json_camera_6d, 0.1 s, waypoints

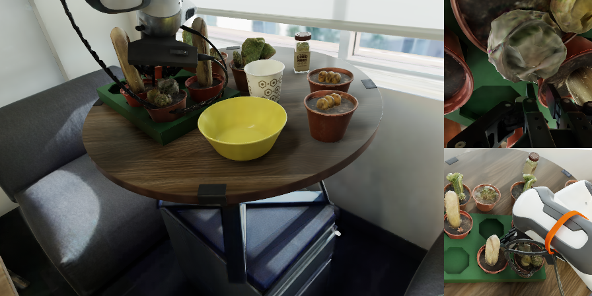R -161 -170 771, -17 51 84, -98 1 -21, 19. Camera 379, -11 -80 -59
{"arm": {"position": [-0.161, -0.170, 0.771], "rotation": [0.112, 0.862, -0.494, -0.978, 0.009, -0.206], "gripper": 0.019}}

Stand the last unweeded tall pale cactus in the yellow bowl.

{"arm": {"position": [-0.157, -0.206, 0.718], "rotation": [0.121, 0.860, -0.496, -0.978, 0.018, -0.208], "gripper": 0.019}}
